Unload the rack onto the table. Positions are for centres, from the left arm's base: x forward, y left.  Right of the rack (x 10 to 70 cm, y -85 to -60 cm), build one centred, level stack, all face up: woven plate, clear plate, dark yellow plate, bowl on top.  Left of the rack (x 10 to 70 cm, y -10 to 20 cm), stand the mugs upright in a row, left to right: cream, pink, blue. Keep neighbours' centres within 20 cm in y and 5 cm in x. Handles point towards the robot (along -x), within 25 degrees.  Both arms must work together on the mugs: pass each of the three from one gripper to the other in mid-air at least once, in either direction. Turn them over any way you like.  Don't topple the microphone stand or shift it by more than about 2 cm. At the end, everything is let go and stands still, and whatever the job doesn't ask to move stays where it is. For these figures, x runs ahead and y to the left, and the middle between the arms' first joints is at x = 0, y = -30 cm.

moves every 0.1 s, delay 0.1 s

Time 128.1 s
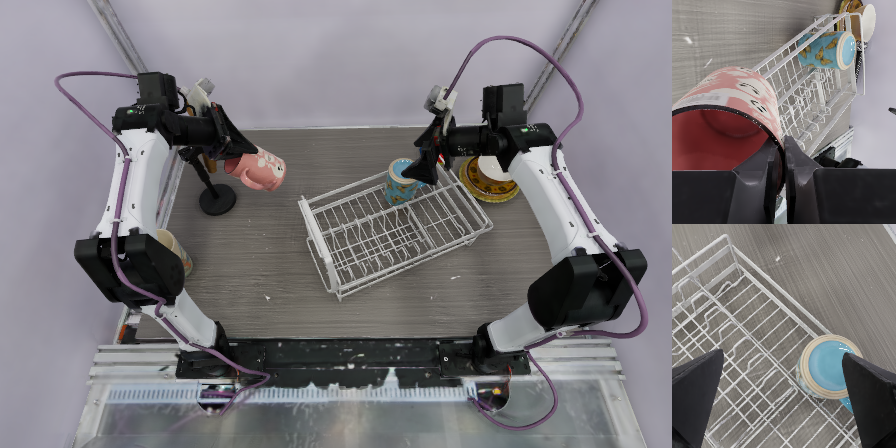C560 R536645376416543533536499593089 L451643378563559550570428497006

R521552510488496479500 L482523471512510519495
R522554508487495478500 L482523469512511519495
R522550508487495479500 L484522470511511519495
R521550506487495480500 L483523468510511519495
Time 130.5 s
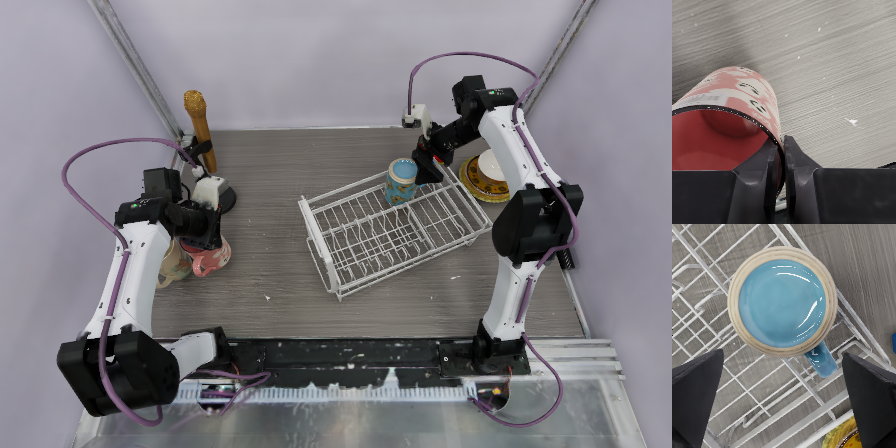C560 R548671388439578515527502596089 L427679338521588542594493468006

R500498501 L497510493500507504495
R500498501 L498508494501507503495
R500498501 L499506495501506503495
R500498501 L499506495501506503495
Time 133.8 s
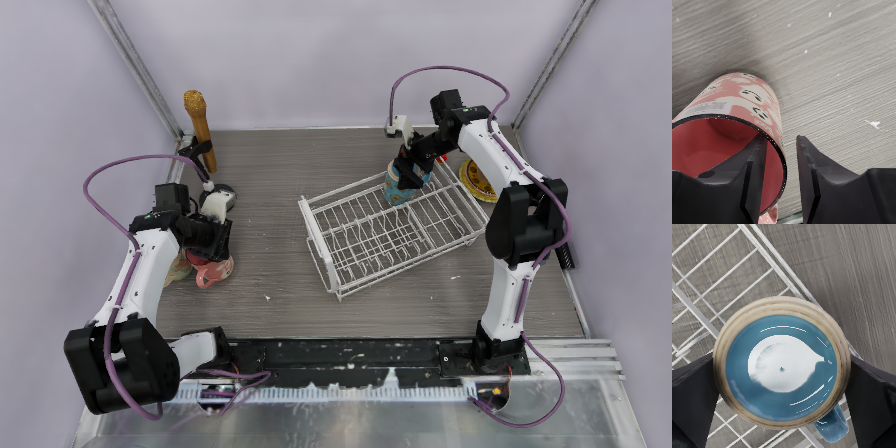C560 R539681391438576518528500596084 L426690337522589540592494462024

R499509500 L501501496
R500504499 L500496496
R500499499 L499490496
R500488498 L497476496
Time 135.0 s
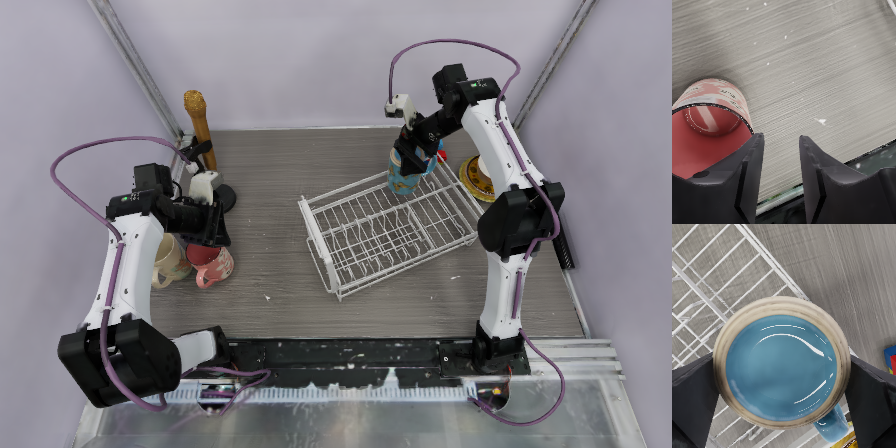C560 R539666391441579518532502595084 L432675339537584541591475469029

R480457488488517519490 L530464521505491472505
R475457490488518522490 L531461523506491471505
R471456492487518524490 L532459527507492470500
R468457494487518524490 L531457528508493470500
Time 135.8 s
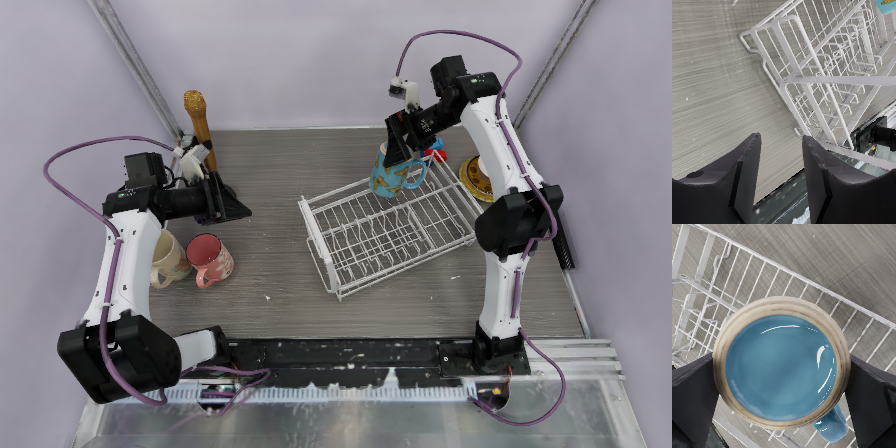C560 R530660388433572518560538570084 L447659349565555553571432482033

R464462500484514525490 L538465526508497468500
R463463500483513524490 L537463528510496469500
R463464499482512524490 L535462529511495469500
R463463498481512524490 L532460530512493470500
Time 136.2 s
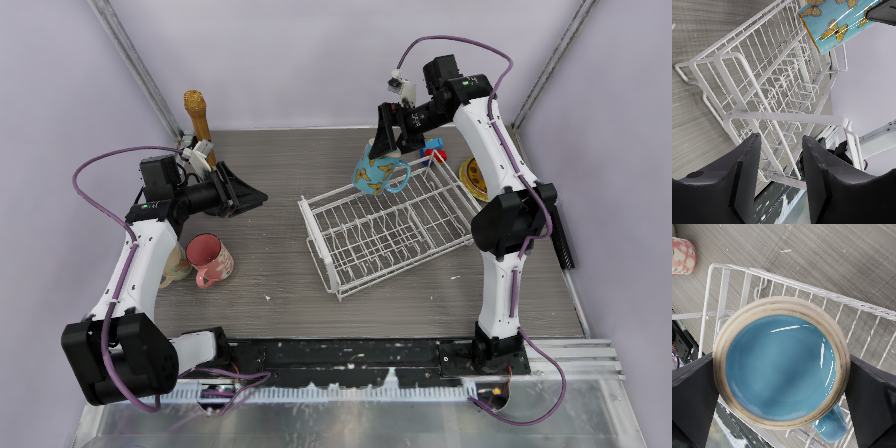C560 R522658388427566518565558550084 L457655356575534557550414486033

R463460498481511524490 L527458527512493470500
R463458498481511524490 L523456525512492470500
R462459498480510524490 L517458522511491469500
R462459498480510523490 L514457518511490469500
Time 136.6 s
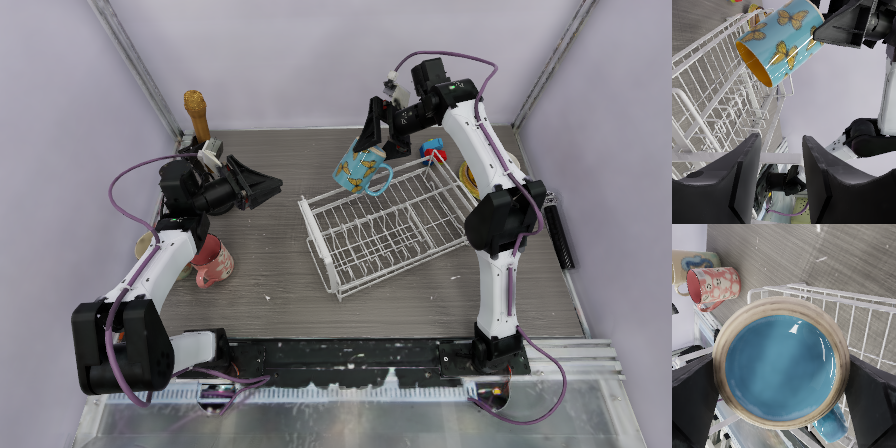C560 R513658389423561517563573525084 L466651362579512561525404486033

R461458498480509523490 L509456514511491469500
R463456498481508523490 L506456510511492471500
R471457497486505521490 L501460506511493477500
R476457497489504519490 L499465503510494482500
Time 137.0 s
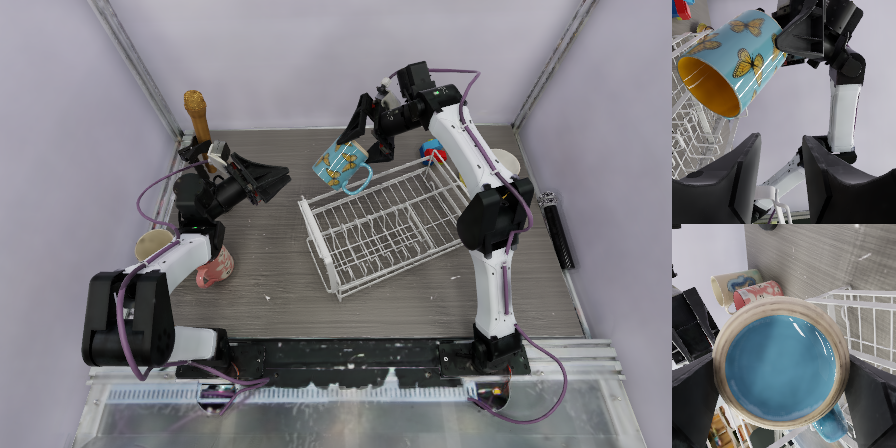C560 R503657390419556516557582500084 L470646366576492565501401487033

R480457496492502518490 L498470501510495487500
R481458495493501517490 L499476501508495490500
R482461494495500516490 L500482501507496492500
R484462493496499515490 L500486501506496493500
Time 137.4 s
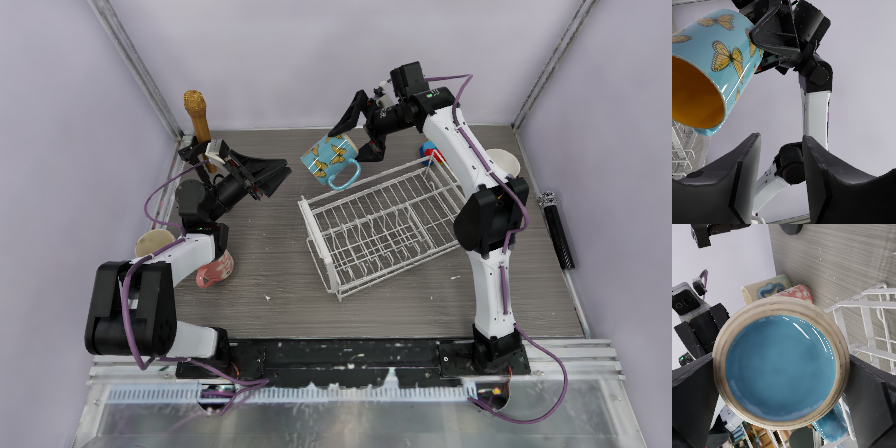C560 R498654391416552517550585486084 L470640366574482565491402483033

R486462493497498514490 L499488502505496494500
R487460494498498514490 L499489502505495496500
R488458494499498514490 L499489501505496496500
R490458494502497514490 L499490500505496497500
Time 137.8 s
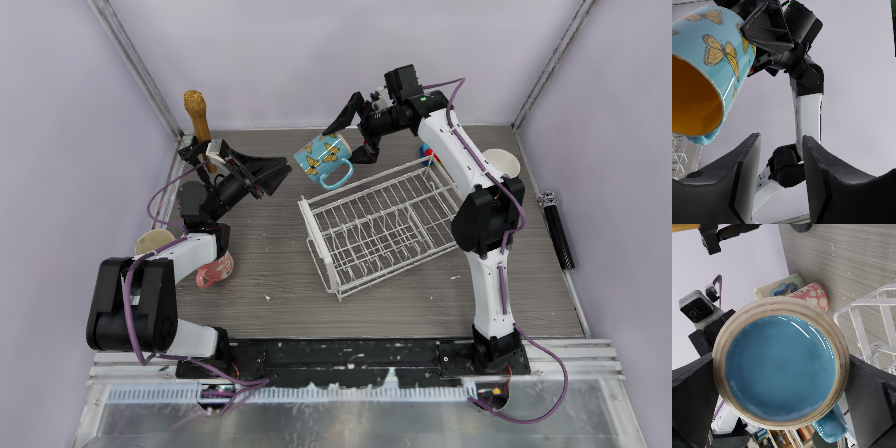C560 R495655391415551516547585477084 L471640367573479565488402482033

R492458493504496513490 L499490500505496497500
R495459493505495512490 L499492500504496498500
R496460492505495512490 L498494500503497498500
R497461491506494511490 L498495500
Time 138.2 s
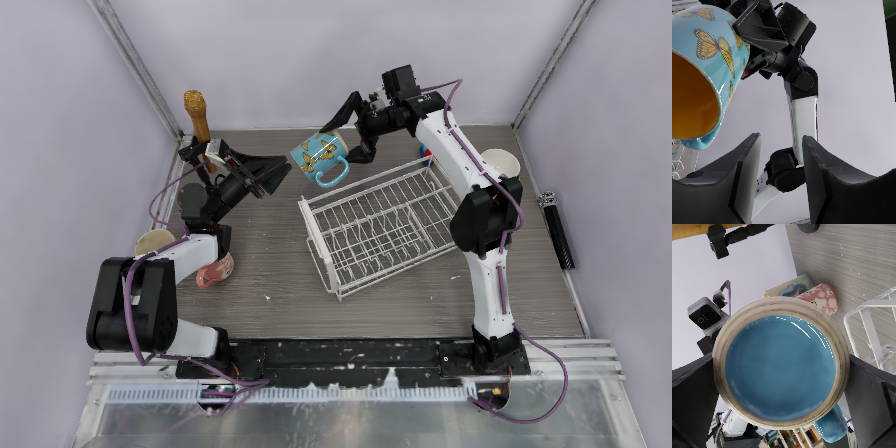C560 R493654391415549517544586474084 L471638367571476567487403479033

R497461491506494511490 L499497500
R498463491506494510490 L500498499
R499466491505495509490
R500470492505496507490
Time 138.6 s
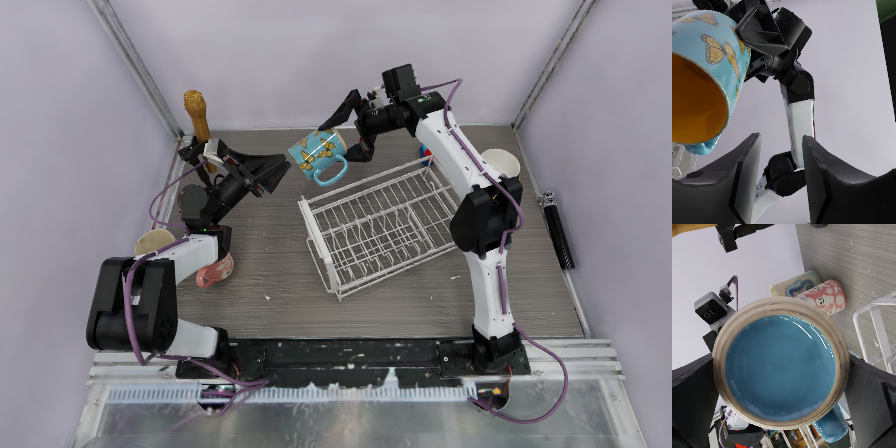C560 R492652391412545515541588475084 L470637367569474567486404477033

R501474494505498505490
R502478495504499503490
R502482497504500502490
R502489498
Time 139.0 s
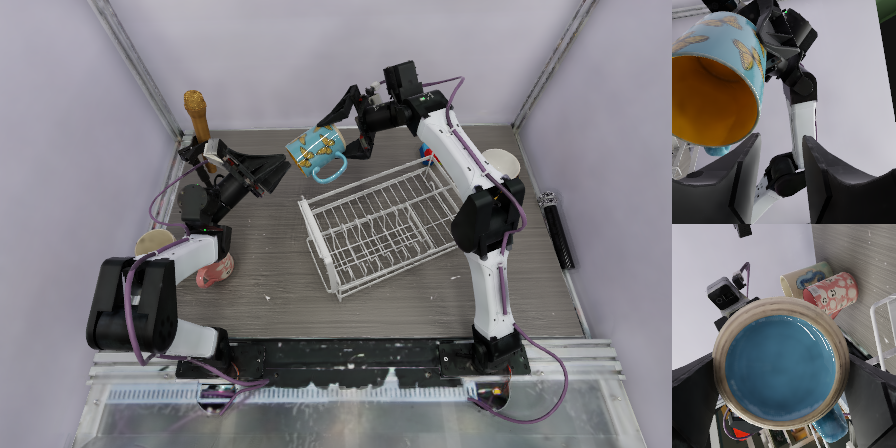C560 R492646389409540514537590479084 L470637367569474567486404477033

hold
R501507502
R500511503498501498490
R500512503497501498490
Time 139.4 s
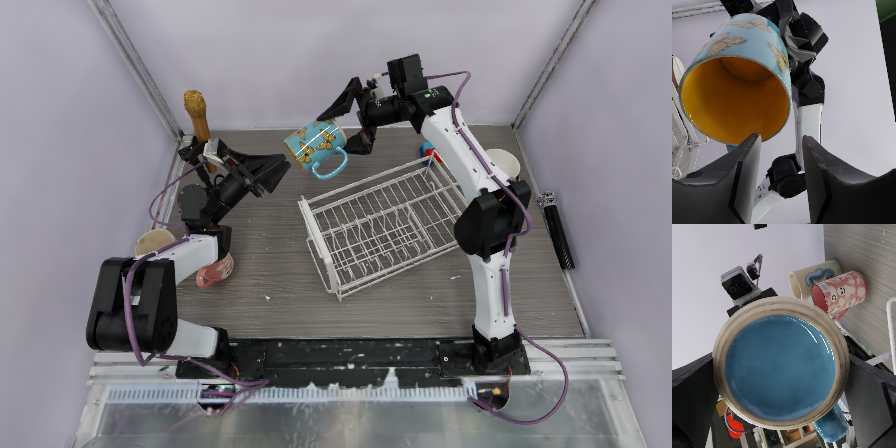C560 R492642388409538514535592482084 L470637367569474567486404477033

R500512503497501498490
R500512503498501498490
R500511503498501498490
R500511503498501498490
R500511503498501498490
R500511503498501498490 L502497503502501501508
R500510503498501498490 L504493506505502502508
R500509503 L510490511505502502506
R500507502 L514488515505502502500
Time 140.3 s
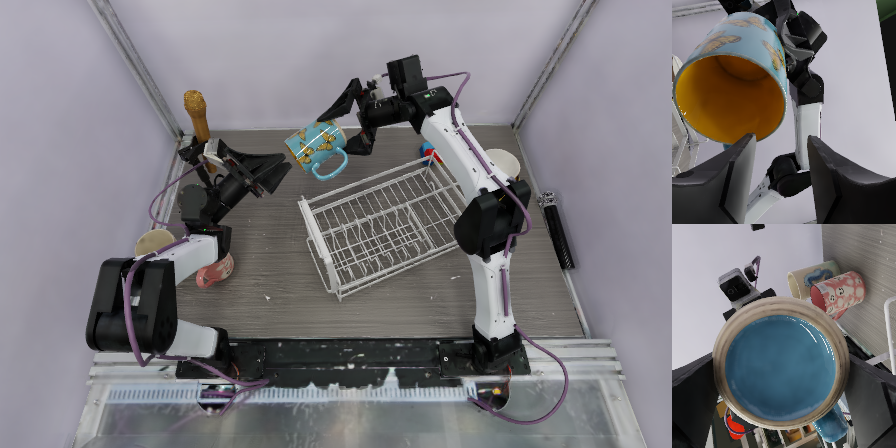C560 R492642389409538515536592482084 L471637367570474567486404477041

R500507502 L513489515505501501500
R500506501 L511492516503500501500
R500504501 L508494516502498501500
L507493517503497501500
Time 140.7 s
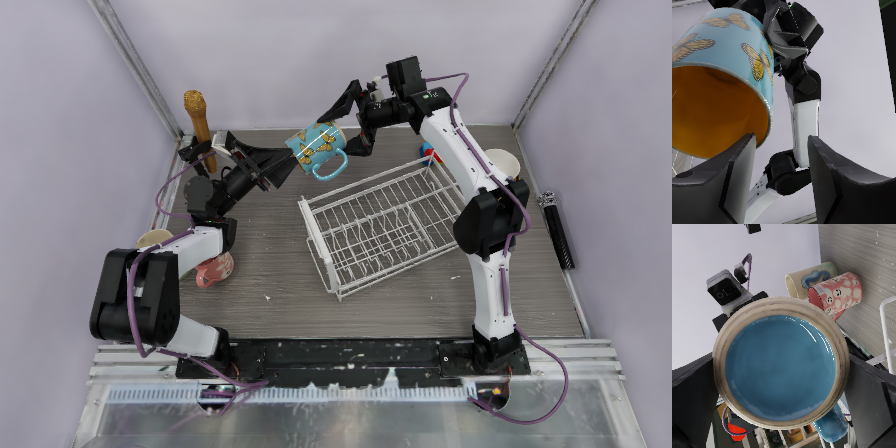C560 R492644389409540515537591480084 L475635369573474563486404476041

L506491516503497501500
L504491515504497501500
L504491515503497500500
L504492515503496500500
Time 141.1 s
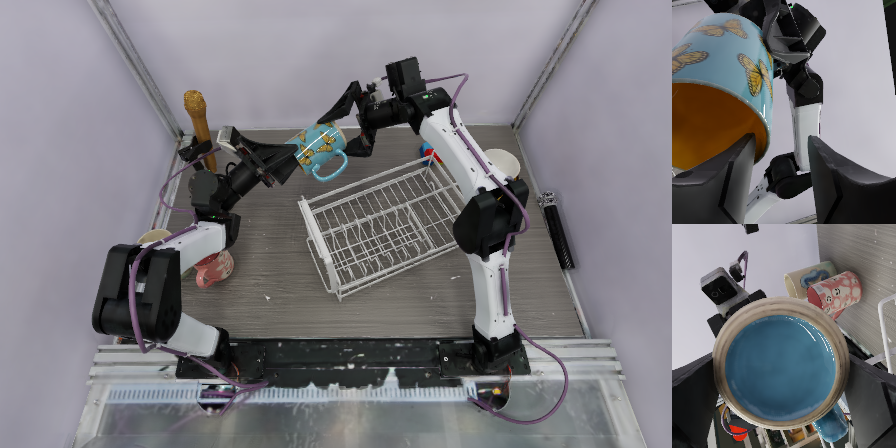C560 R492644389409540514537591480084 L477634371573474563486404477041

L505492516503496500500
L503492514503496500500
L501492513504497500500
L499493511504497500500
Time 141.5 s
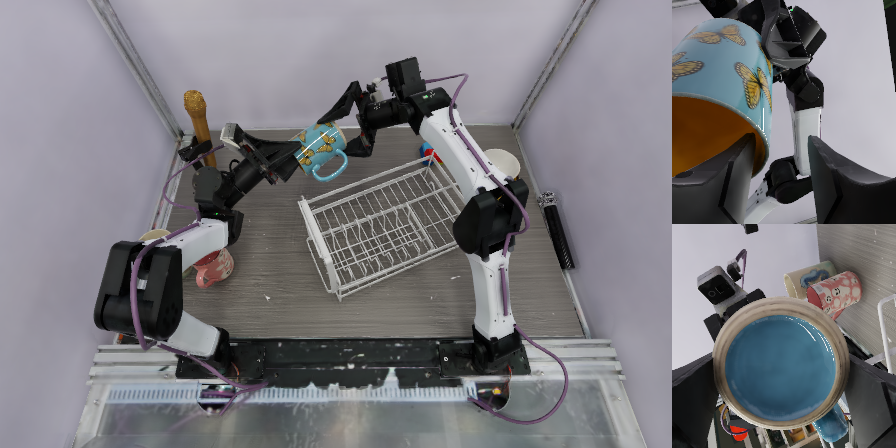C560 R492645389409540514537591479084 L479634372573474563486404477041

L499494510504497500500
R500498500 L499494509504497500500
R500497500 L499493509504497500500
R500497500 L499493508504497500500
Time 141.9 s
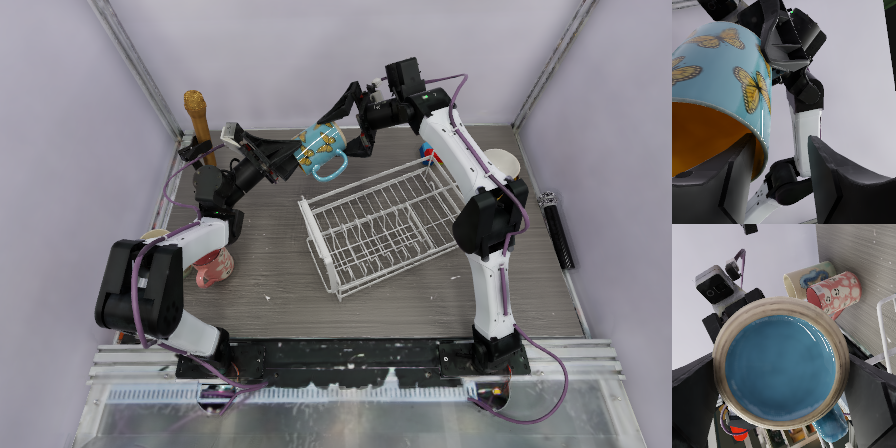C560 R492645389410540514537591479084 L479634373573474564486404476041

R500497500 L499495505503498500500
R500497500 L499497502
R500497500
R500498500
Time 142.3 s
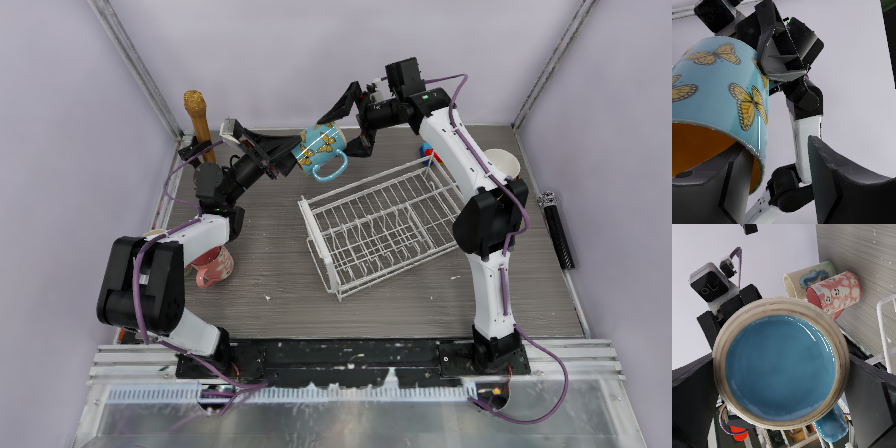C560 R492645389410540514537591479084 L479633375572473564487404474041

R500498500
hold
hold
hold
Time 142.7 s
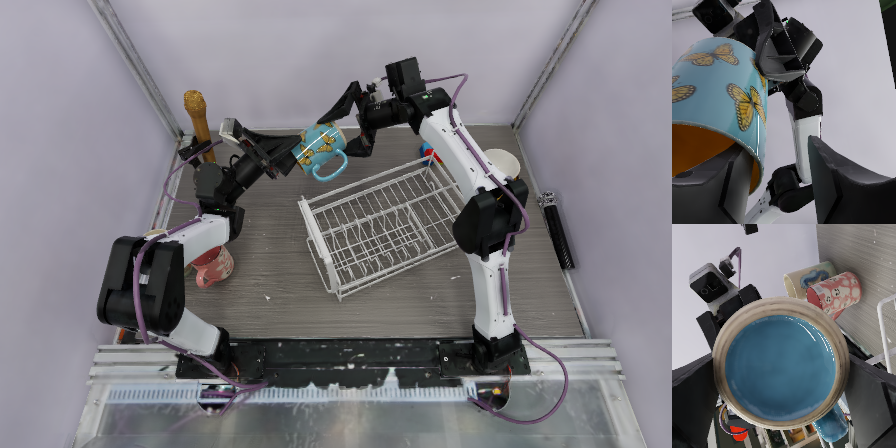C560 R492645389409540514537591479084 L479632375571472564487404473041

hold
L500503500
L500506501
L500509502
L500511502
L500509501
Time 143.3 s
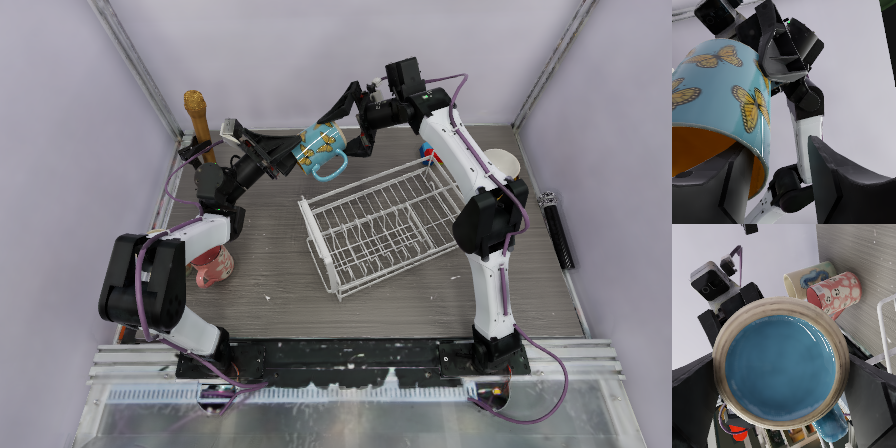C560 R492645389409540514537591480084 L479633375571472564487405473041

L500506499
L500504499
L500504498
L500505499
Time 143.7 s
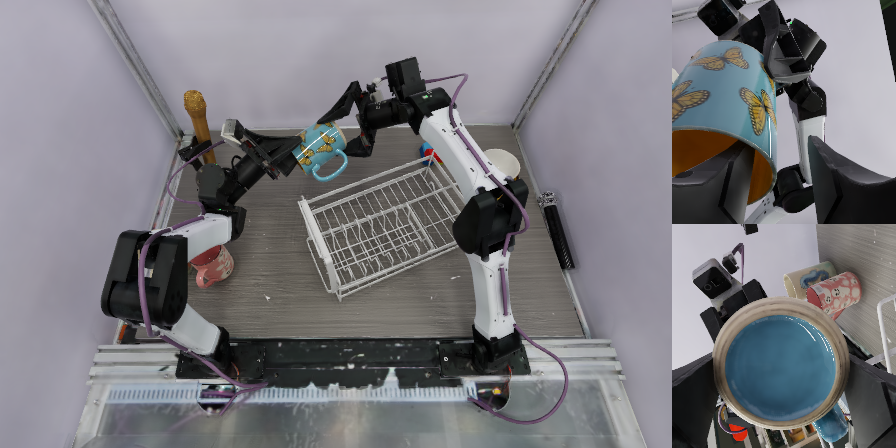C560 R492645389409540514537591480084 L479634376571472564487405472041

L500505499499500501460
L500505499498500501460
L500506499498500501471
R501503500 L499502498500500501493
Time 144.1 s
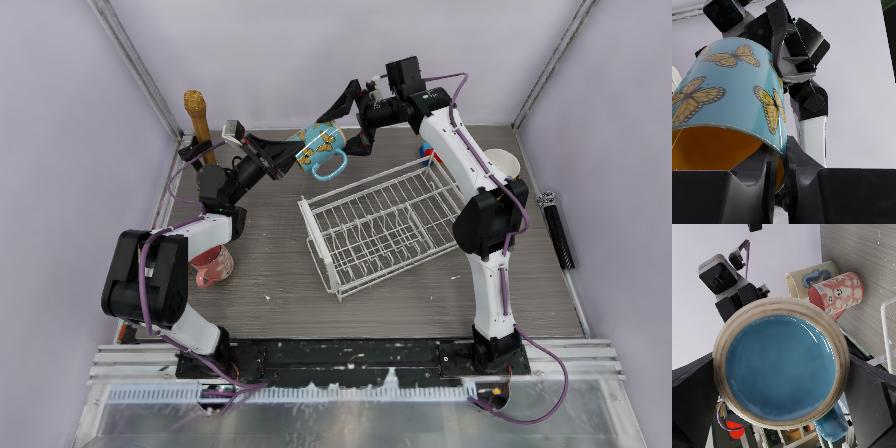C560 R492644389409539514536592482084 L479635376572472564487404474007

R501503500 L499502498500500501493
R501503500 L499502498500500501493
R501503500 L499502499
R501503500 L499502499
R501503500 L500502499
R501502500 L500502499
R501502500 L500502499
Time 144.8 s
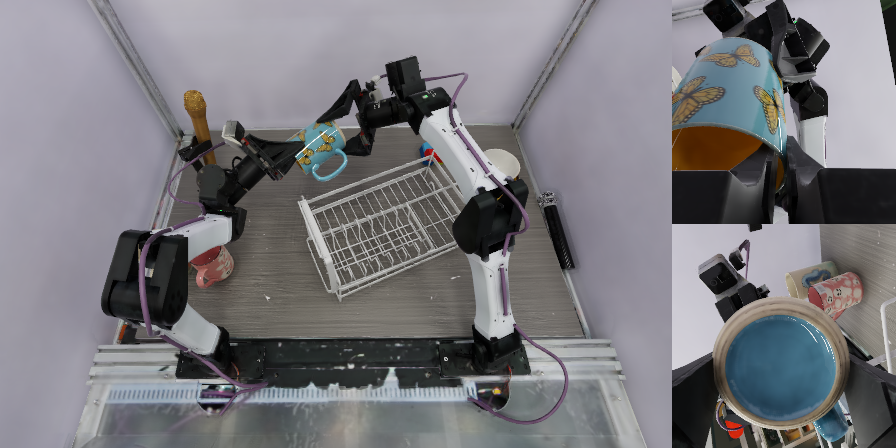C560 R492644389409539514536592482084 L479635376571472564487405473007

R501502500
R501502501
R501502501
R501502501
R501502501
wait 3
R501501501499501500514
R501501500499501500506
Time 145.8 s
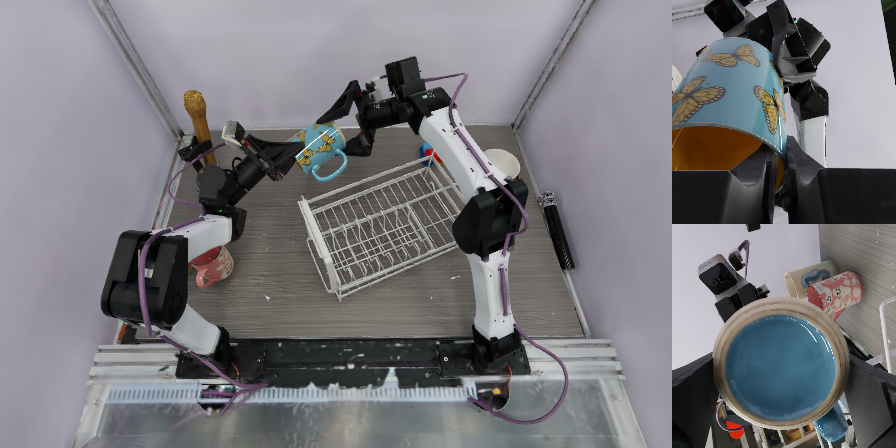C560 R492644389409539514536591481084 L479635376571473564487404474007

R501501501499501500505
R500498499 L500496499
R499495498503497502500 L500494499499500497494
R499495498503497502500 L499493500499500496494
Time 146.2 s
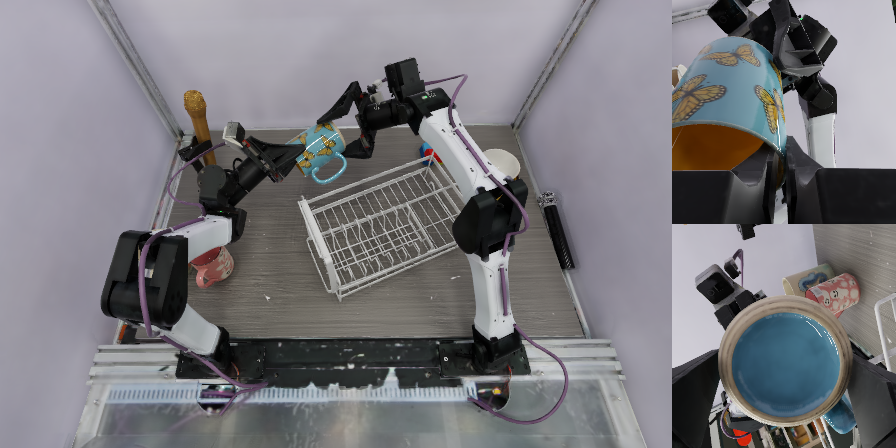C560 R492646389410542515538590477089 L479637376572474564490404473007

R499495498503497502500 L499493500499500496494
R505493497503497502500 L498494500499500497494
R511490496503497502500 L499494500500500497494
R524485494503498501500 L499494500
R536480493503498501500 L499495499
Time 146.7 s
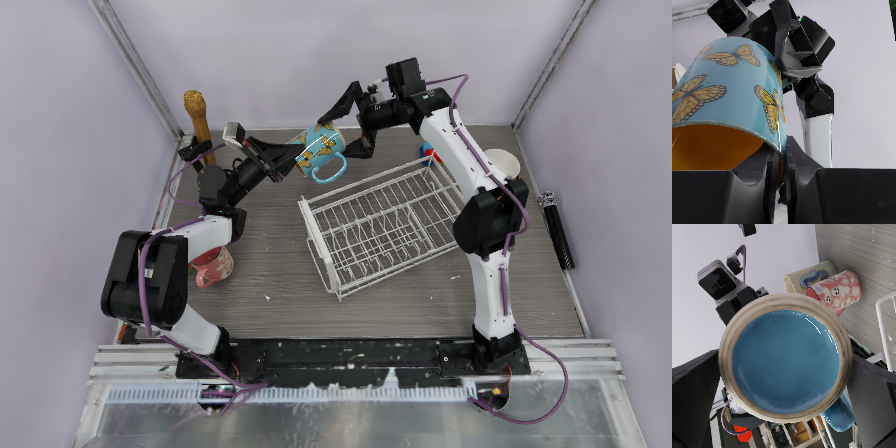C560 R493645389410541514537590477089 L479637376572474565489404474007

R532481492 L499495499
R535480489 L496496505501498502494
R534484486 L492494511500496505494
R528493485498497498500 L483492520499492511494
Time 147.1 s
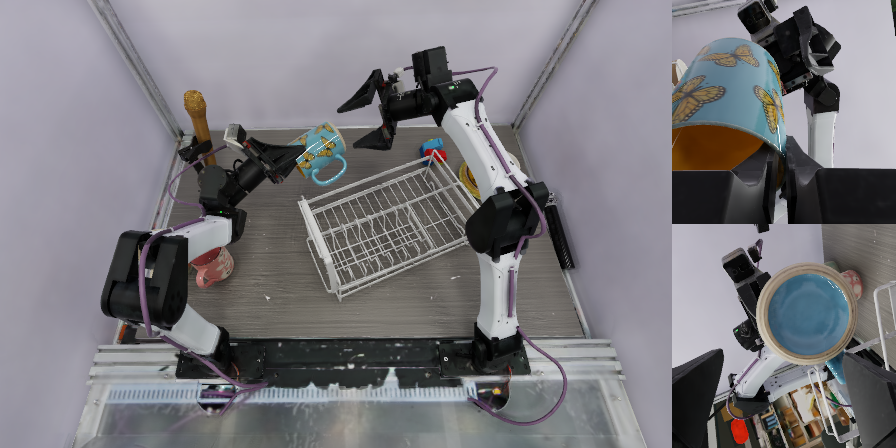C560 R504637389409537517534592481089 L479639376572477565489403478007

R524498488497498498500 L474486527498489516494
R514502490497498497500 L466477526500487520494
R505504490497497498500 L463472520500488523494
R500506492498497498500 L462476508498490525494
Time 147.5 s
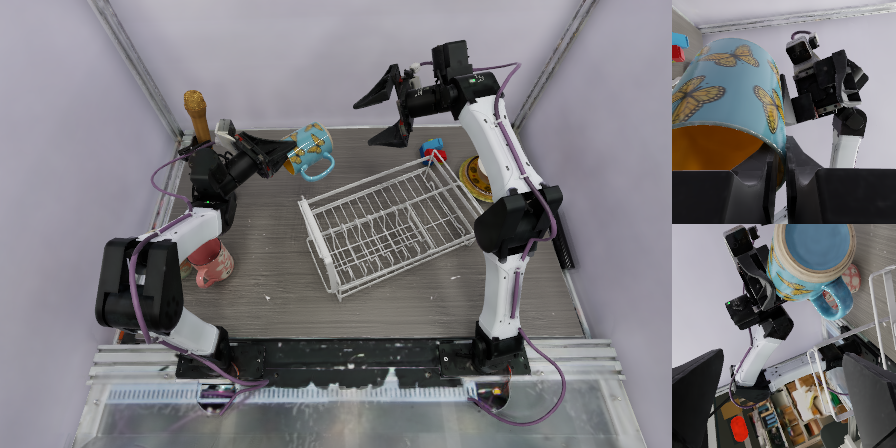C560 R511634388409537517534592481089 L472641383568494573503401488006

R499508494497497498500 L462483499494491526494
R499509495497498497500 L462489486492493527494
R499508495497498497500 L462493476490494527494
R499510497497499498500 L467495465490497527494
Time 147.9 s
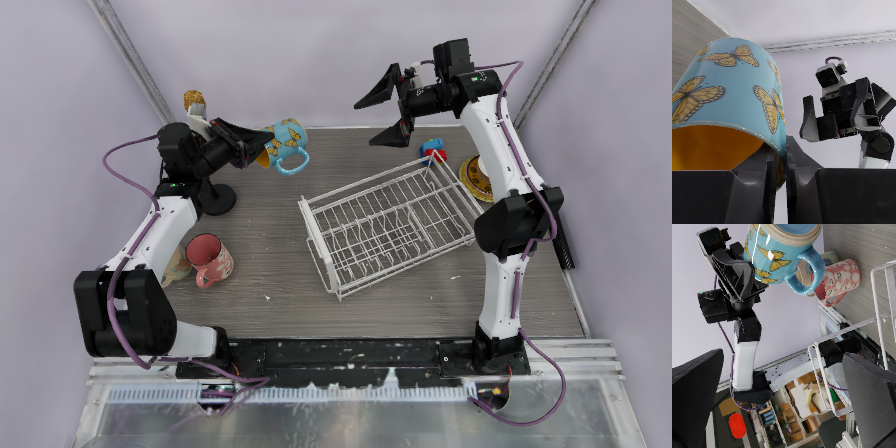C560 R512633387409537516534592482089 L460637384559515579526403498006

R498512499497499498500 L472497458490499526494
R498512501497499499500 L482497464493501521494
R498511501497500499500 L487504462492502520494
R499510503497500499500 L490509461492503521494
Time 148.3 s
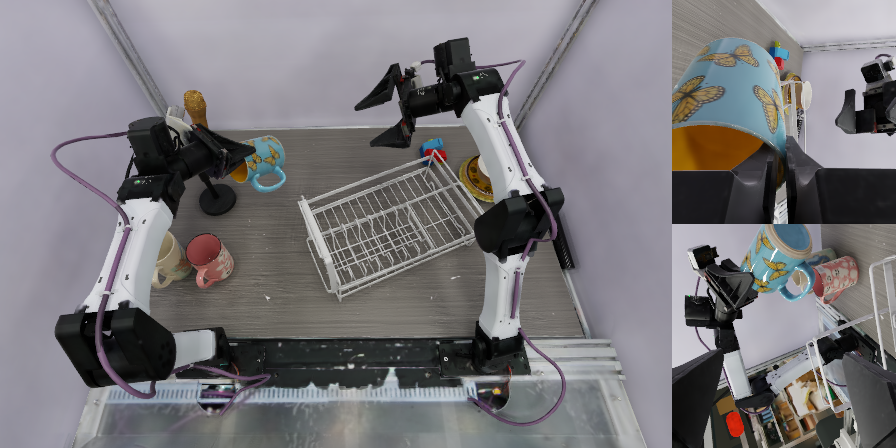C560 R512633386409538515535592482089 L452638374551536578546412512006

R499510503 L492506469494503517494
R499506503 L495510471494505519494
R499503502 L499514473493506520494
L500509481496506516494
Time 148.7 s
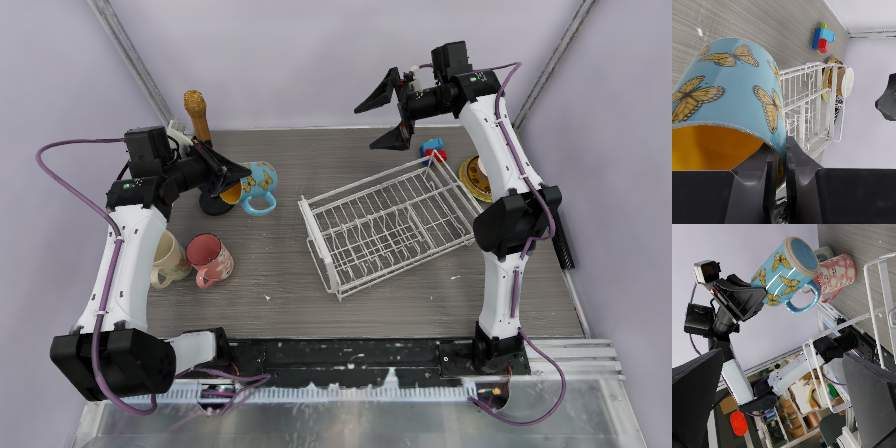C560 R512635386409539514536591480089 L449645364544554572559422522006

L505515482494507517494
L507519483493508517494
L506513488495508514494
L506520489493509515494
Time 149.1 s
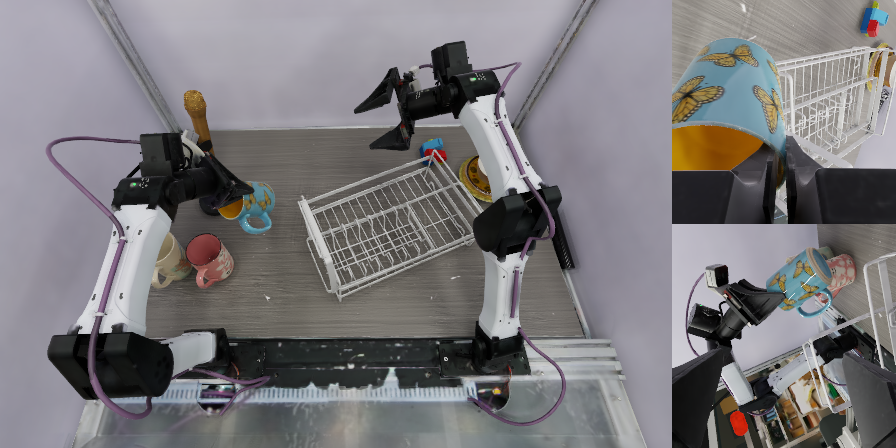C560 R512635386409539514536591480089 L450653358537568563571435527006

L505527490490509517494
L505522494492508515494
L507526491490509516494
L504527489489509517494
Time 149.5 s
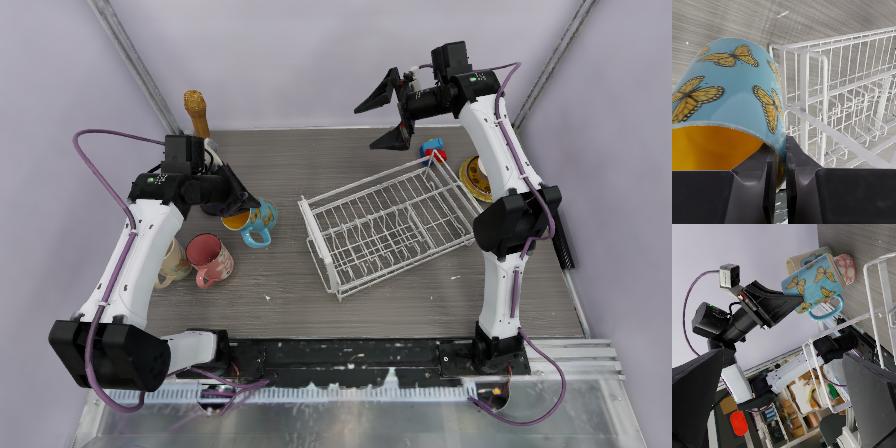C560 R512635386409539514536591480089 L452661354531578554581448529006

L505531486487511520494
L505535483485512521494
L501524486489510517494
L498520486490510516494
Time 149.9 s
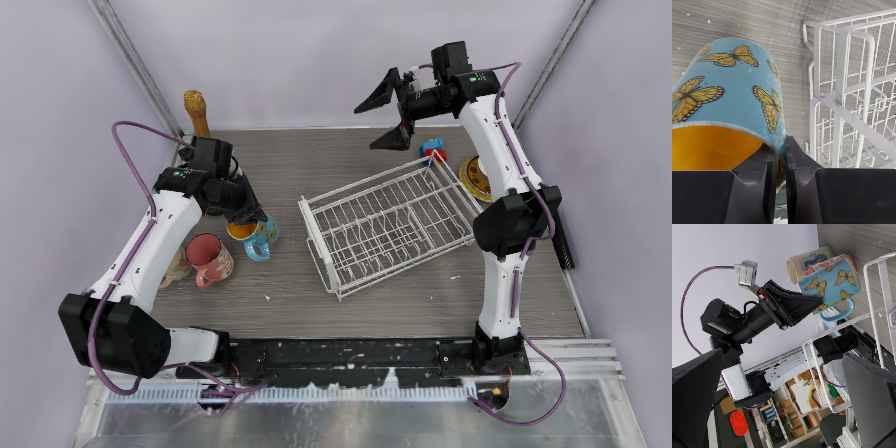C560 R512635386409539514536591480089 L455671350522589541590465527006

L496516486491509516494
L497518485490510516494
L497517484489510515494
L496514485490509513494
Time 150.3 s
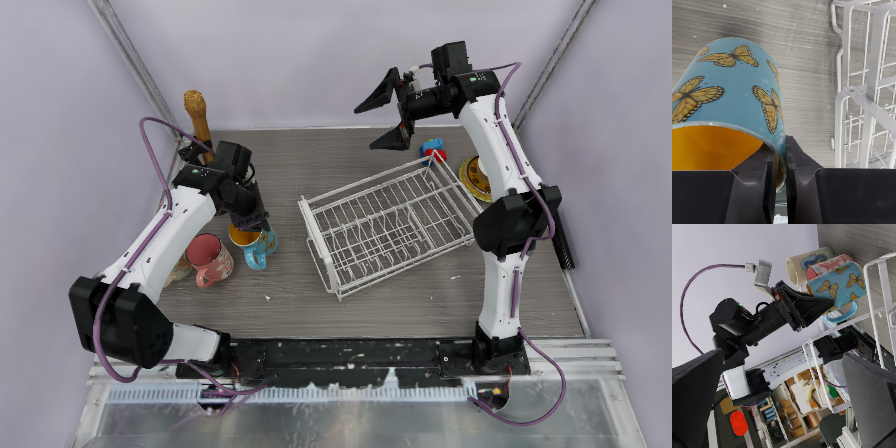C560 R512635386409539514536591480089 L456677347514593533595478522006

L494511486491508513494
L494509487491508512494
L494507487492507511494
L494507487492507510494
